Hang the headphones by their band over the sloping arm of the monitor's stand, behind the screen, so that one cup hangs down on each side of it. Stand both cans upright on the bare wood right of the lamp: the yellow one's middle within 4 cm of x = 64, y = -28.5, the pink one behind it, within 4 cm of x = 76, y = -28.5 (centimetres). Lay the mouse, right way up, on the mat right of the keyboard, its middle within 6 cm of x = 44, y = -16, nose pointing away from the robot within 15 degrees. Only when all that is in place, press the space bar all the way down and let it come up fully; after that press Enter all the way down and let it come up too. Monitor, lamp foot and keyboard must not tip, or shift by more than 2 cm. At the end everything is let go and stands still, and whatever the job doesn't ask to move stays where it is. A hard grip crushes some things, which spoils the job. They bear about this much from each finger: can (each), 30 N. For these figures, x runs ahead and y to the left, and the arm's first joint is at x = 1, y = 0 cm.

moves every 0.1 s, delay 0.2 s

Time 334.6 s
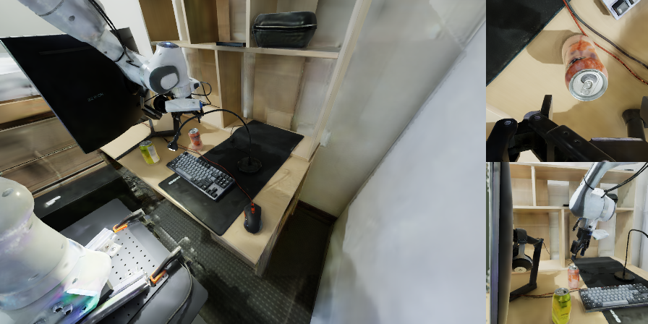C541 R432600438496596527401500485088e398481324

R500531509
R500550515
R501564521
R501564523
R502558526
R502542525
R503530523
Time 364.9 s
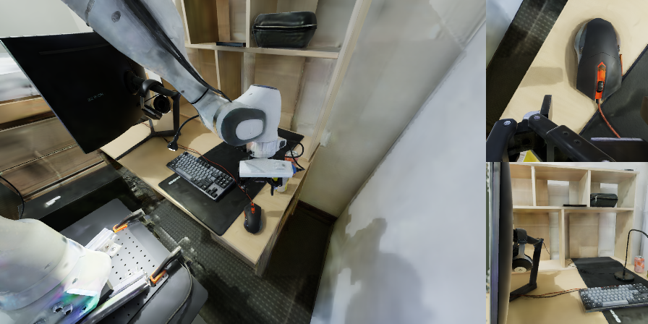C541 R513619335502599484400502505089e427481307

R490493492
R490494492
R492494493
R494495496
R497497498
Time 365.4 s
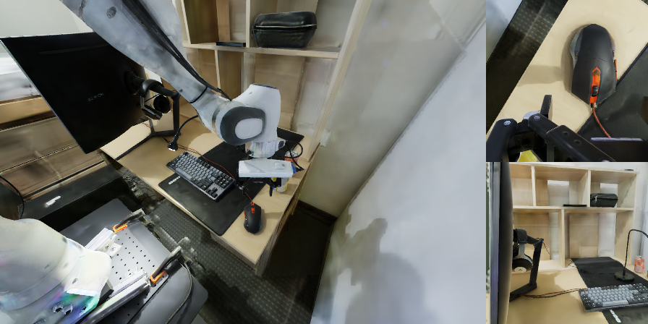C541 R512618333500599483400501503089e427480306

hold
hold
R501502501
R501502500
R502502500
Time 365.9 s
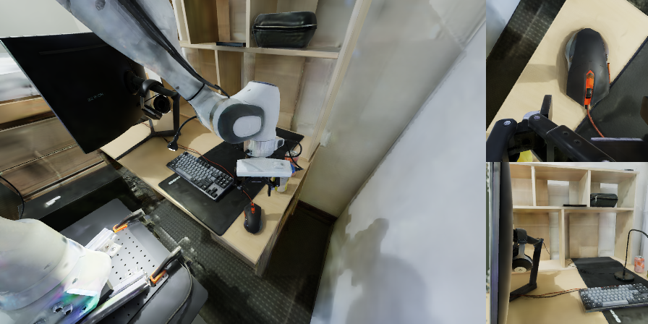C541 R510616332499598483400500503089e426479305

R502502500
R502502500
R502502501
R502502501
R502502501
R501517499500499499500
R499531496
R499550494500498499500
R500563492500497499500
R501563492
R503557494
R504542497
